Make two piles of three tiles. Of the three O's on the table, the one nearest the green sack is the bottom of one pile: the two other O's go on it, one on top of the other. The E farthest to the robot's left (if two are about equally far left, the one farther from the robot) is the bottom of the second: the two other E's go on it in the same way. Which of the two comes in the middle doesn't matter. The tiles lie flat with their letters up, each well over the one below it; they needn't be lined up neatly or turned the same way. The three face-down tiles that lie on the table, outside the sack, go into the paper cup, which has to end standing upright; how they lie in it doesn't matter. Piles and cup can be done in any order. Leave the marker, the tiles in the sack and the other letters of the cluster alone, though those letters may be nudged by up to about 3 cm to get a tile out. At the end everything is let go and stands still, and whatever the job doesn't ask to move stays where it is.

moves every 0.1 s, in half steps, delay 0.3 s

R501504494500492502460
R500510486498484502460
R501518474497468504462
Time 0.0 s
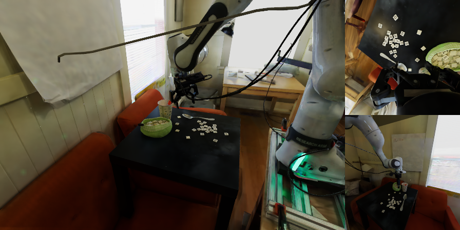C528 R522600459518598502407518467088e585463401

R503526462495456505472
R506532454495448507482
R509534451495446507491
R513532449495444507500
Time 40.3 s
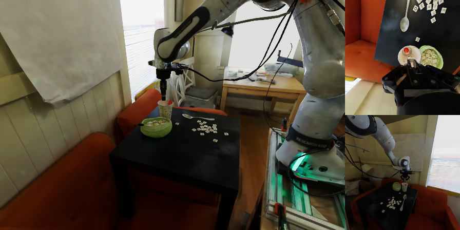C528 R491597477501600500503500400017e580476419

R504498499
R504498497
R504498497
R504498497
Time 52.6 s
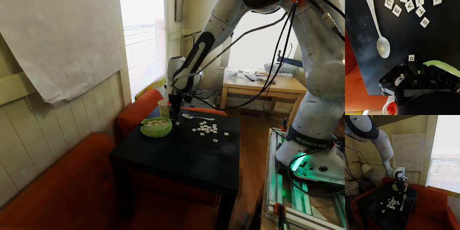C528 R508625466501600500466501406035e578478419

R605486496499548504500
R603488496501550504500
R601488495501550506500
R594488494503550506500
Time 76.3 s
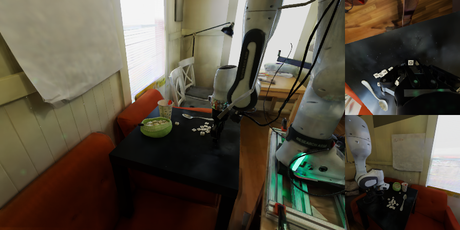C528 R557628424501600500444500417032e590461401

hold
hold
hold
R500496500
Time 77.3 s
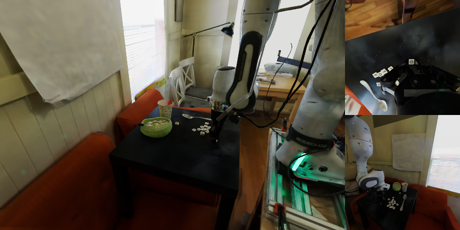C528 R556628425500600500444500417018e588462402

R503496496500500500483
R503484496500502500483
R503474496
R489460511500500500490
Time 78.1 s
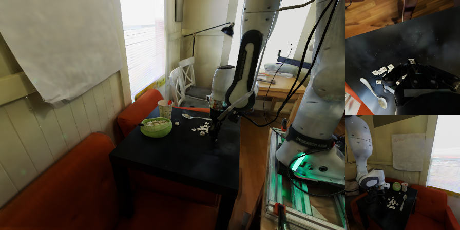C528 R554626425499600500445500416017e590461401

R433488564498490498490
R431496562496490497490
R428504559497490496490
R425510561495490495490
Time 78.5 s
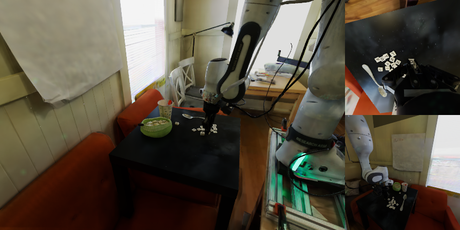C528 R545620434498600502450501414017e593459401

R423512562495490495490
R423512562494490497490
R423512564494488497490
R423512564494488497490
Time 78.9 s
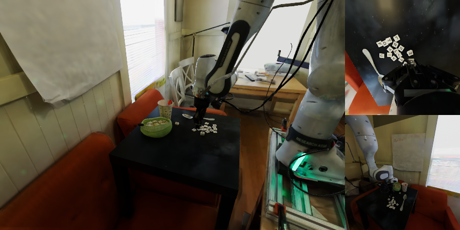C528 R534619443499600502455501411017e590462404

R425512563494488497490
R427514561494490497490
R432514554495490495490
R441516547495490495490
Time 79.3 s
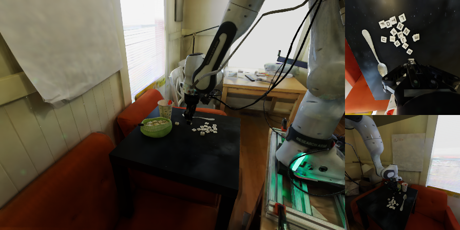C528 R523619453498600502460501408017e586466409

R451516538497492496490
R462520529496492497490
R471524522496494497490
R480526515494494497490
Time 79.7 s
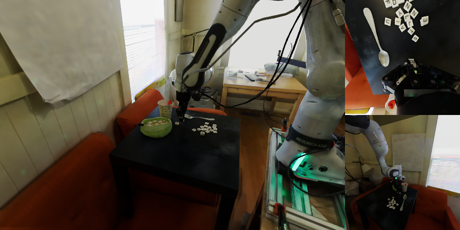C528 R515620460499600502464501407017e582471413

R484524512495496495490
R485522510495496495490
R489518509
R491520505
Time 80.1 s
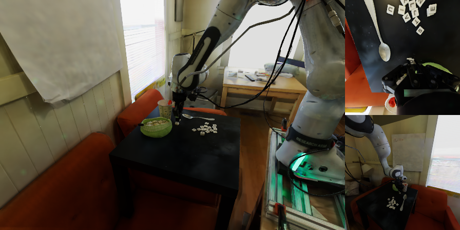C528 R511622463499600502467501406017e580474416

R496522501
R498520498
R500516498
R500512498
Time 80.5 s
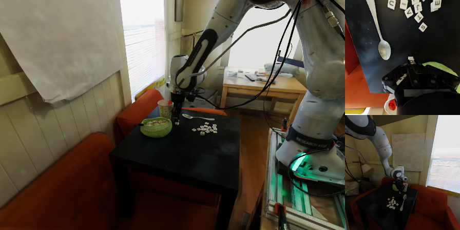C528 R510624464499600501468501405017e578476417

R498508500
R498506500
R498506500
R500506500
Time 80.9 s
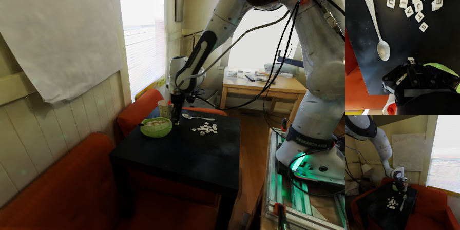C528 R510625464500600501468501405017e578477418

R500506498
R500504498
hold
hold
hold
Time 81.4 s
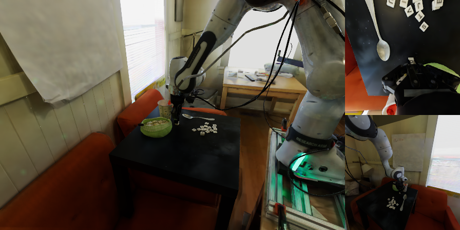C528 R510626464500600500468500405017e578478419

hold
hold
R500500500502500500515
R500500500502500500515
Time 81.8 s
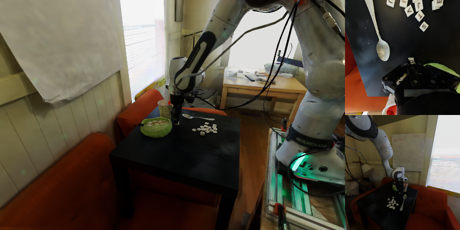C528 R510626464501600500468500405017e578478419

R500498500500500500515
R500498500500502502506
R500484500
R500470500
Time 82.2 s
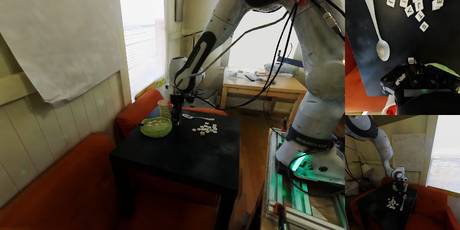C528 R510626464501600500468500405032e578478419

R500432498
R502394498
R505374495500500500540
R509368491500500500540
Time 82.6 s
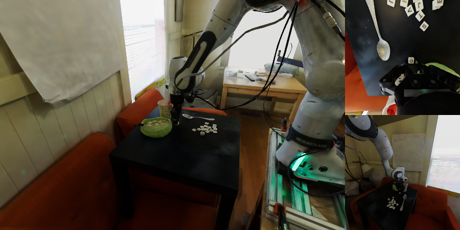C528 R509625465500600500468500405032e579476418

R512404485498500500540
R515444482496502501540
R515478480496502501534
R515496480496502501525
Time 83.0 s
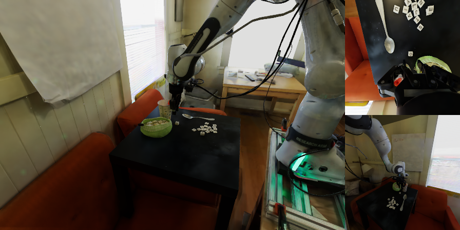C528 R508608467501600502468502405054e583471414

R513498481496500501515
R510496483496500501506
R506492489
R503490492
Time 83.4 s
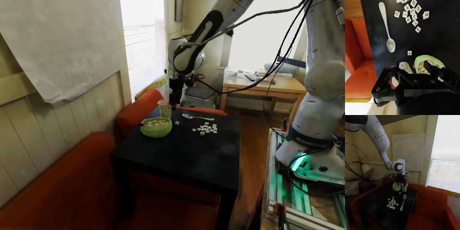C528 R509606466501600501468502405088e585468412

R503492496
R502496498
hold
hold
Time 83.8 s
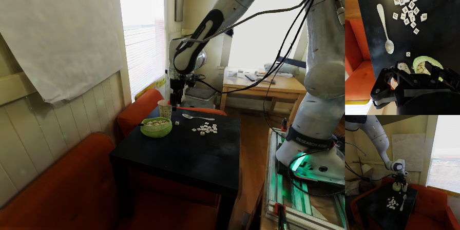C528 R510605464501600500468500405088e586467411

hold
R496502501
R496502501
R496502501
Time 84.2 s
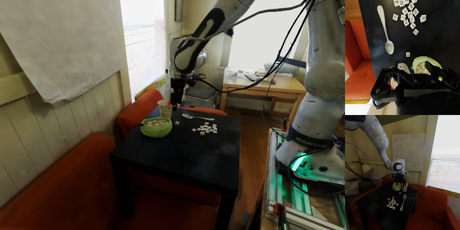C528 R510605464501600500468500405088e586467411

R496502501
R498502502
R498502502
R498502502
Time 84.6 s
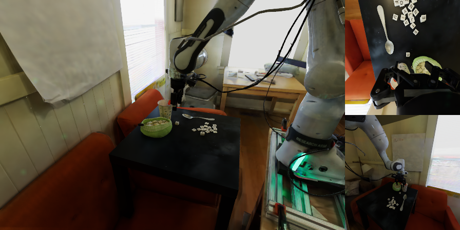C528 R510605464501600500468500405088e586467411

R498502502
R498502502
R497502504
R498502502
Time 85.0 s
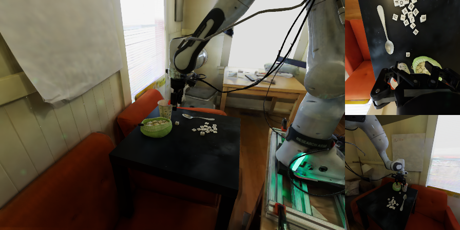C528 R510605464501600500468500405088e586467411

R498502502
R498502502
R498502502
R498502502
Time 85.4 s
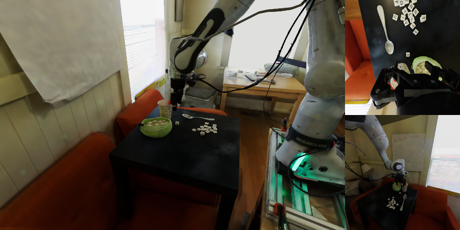C528 R510605464501600500468500405088e586467411

R498502502
R498502502
R498502502
done
